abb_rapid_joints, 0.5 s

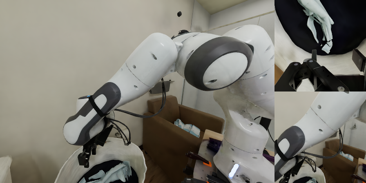R joints 63 52 -30 -94 37 139 -23, 548 411 -14, 3 2 -100, -64 77 0, 67. Camera 111 537 446, 65 -73 -22, -74 -67 1
MoveAbsJ [63.4,51.8,-30.2,-94.0,37.3,139.1,-23.2], vmax, fine, tool0;
g_MoveTo 66.5;

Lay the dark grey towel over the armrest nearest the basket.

MoveAbsJ [65.8,33.1,-36.6,-103.7,20.8,127.0,-28.4], vmax, fine, tool0;
g_MoveTo 65.9;
